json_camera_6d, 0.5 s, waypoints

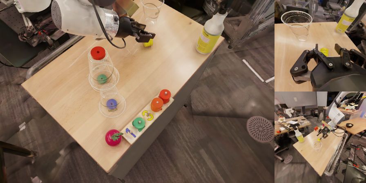R 42 -230 713, 74 -9 67, 53 69 -50, 62. Camera 601, 1 -45 -89
{"arm": {"position": [0.042, -0.230, 0.713], "rotation": [0.411, -0.720, -0.558, 0.531, 0.687, -0.496], "gripper": 0.062}}

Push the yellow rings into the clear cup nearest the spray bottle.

{"arm": {"position": [0.044, -0.228, 0.708], "rotation": [0.326, -0.919, -0.221, 0.802, 0.393, -0.451], "gripper": 0.062}}
